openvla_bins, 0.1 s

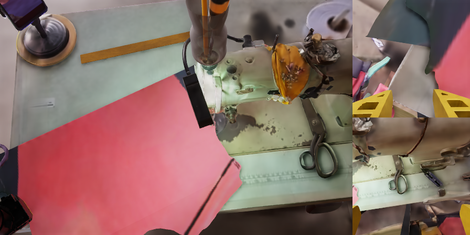R 327 -21 603, 8 -6 100, 100 2 -8, 93. L -335 210 861, -6 23 97, 81 -56 18, 34. Camera 863, -7 -40 -91

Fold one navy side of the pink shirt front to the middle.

128 128 128 128 128 128 255 128 128 128 128 128 128 78
